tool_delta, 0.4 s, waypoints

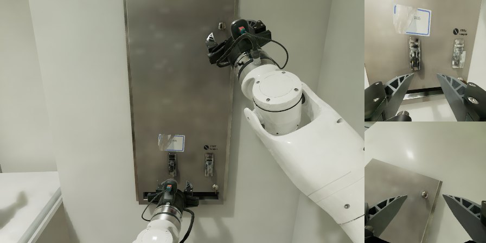R 120 -36 665, -17 -48 86, 93 -37 -2, 78. L -13 422 684, 16 1 99, 99 1 -16, 50. Camera 550, 0 30 96, 100 0 0

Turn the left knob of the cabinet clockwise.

R498498482498498515501 L528483497515501500501
